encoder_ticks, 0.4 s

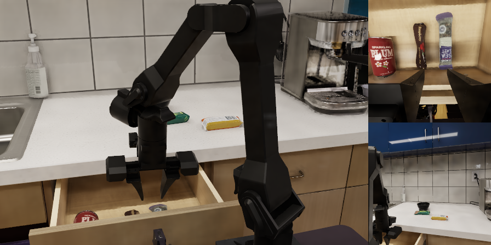R joints 33 99 51 -36 2 35, 251 152 151, 10 2 -99, -4 -100 -2, 37. Camera -437 253 572, 91 -23 -35, -24 -97 0
2418,3174,2630,1634,2074,2441,37

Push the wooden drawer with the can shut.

2363,2862,2436,1503,2073,2338,39
